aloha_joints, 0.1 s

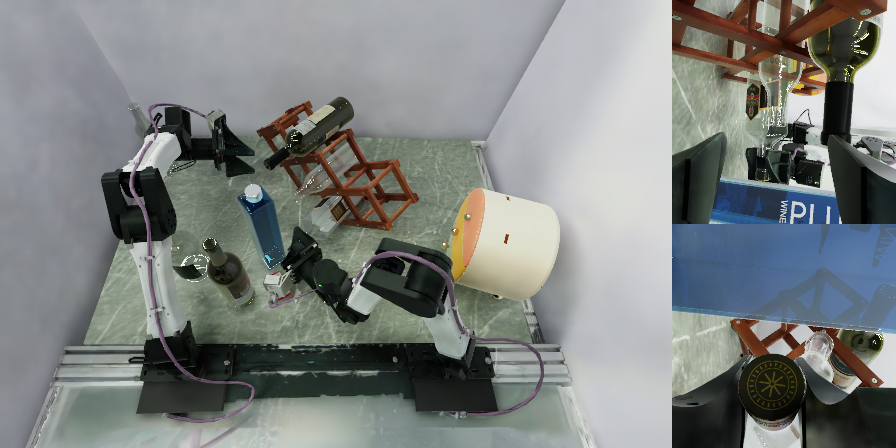R joints 63 121 39 76 21 -89, 296 66 95, 75 66 -10, 6 9 99, 27. L joints 6 137 115 -46 79 -17, 485 196 175, 19 -97 -17, -8 -18 98, 74. Camera -126 -3 854, 52 -4 -85, -1 -100 4
[0.104, 2.392, 2.014, -0.803, 1.379, -0.290, 0.85, 1.105, 2.111, 0.672, 1.321, 0.366, -1.558, 0.32]

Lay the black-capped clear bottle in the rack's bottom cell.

[0.104, 2.392, 2.014, -0.803, 1.379, -0.290, 0.85, 1.086, 2.138, 0.688, 1.315, 0.344, -1.560, 0.00]
